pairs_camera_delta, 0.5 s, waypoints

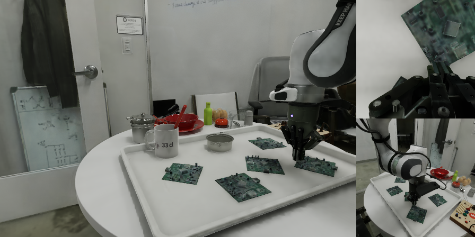R 353 113 616, 3 97 24, 33 21 -92, 2. Camera 305, -2 -97 -25

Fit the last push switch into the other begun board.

position x=-2 y=-1 z=+4 rotation rx=+0.9 ry=-0.2 rz=+0.7 grip=-2
